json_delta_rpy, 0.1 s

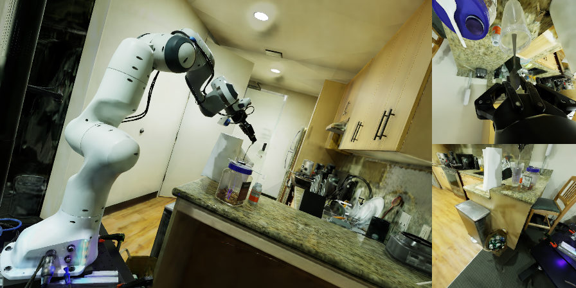R 733 89 304, 68 -39 -62, 50 87 0, 32. Camera -218 -674 328, 68 73 -9, 71 -63 30

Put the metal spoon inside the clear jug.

{"arm": {"position": {"x": 0.6, "y": -0.4, "z": -14.3}, "rotation": {"roll": 0.3, "pitch": 0.6, "yaw": -0.2}, "grip": 0.01}}
